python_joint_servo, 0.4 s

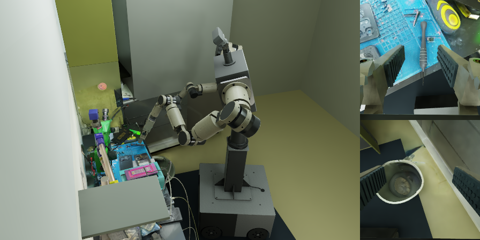R joints 119 -89 69 83 -9 -60 -155, 528 -424 -141, 59 0 -81, 0 -100 -1, 76. L joints -144 -108 146 -80 0 100 -55, 624 164 59, 44 -3 -90, -7 -100 0, 42. Base. Camera 315 1701 1257, 4 -82 -56, -100 -5 0
right.servo_j([2.071, -1.555, 1.199, 1.444, -0.156, -1.040, -2.708])
right.gripper.move(0.076)
left.servo_j([-2.514, -1.879, 2.555, -1.402, -0.006, 1.741, -0.955])
left.gripper.move(0.042)
base.move(0.000, 0.000, 0.000)

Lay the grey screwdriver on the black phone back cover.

left.servo_j([-2.521, -1.885, 2.554, -1.387, -0.013, 1.729, -0.944])
left.gripper.move(0.041)
